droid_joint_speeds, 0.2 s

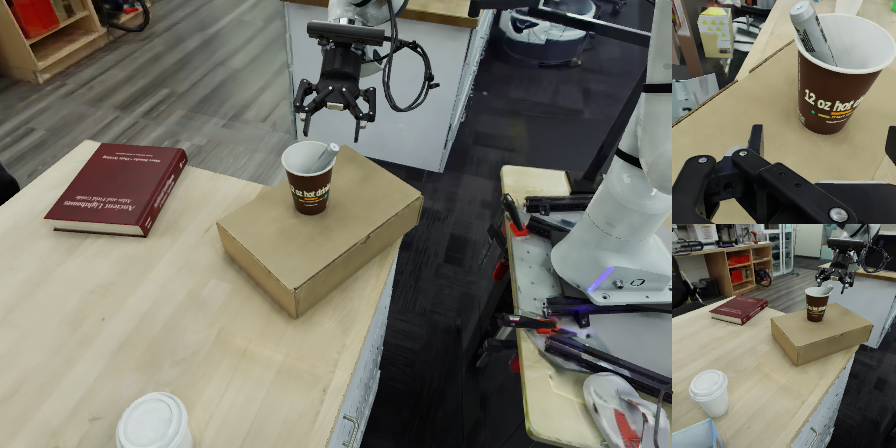R joints -14 18 -13 -112 54 90 38, 529 -29 171, -1 86 -52, 100 4 5, 88. Camera 404 617 640, 12 -68 -73, -98 -17 0

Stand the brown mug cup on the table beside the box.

[0.00, 0.03, 0.00, -0.03, 0.13, 0.04, 0.05, 0.00]
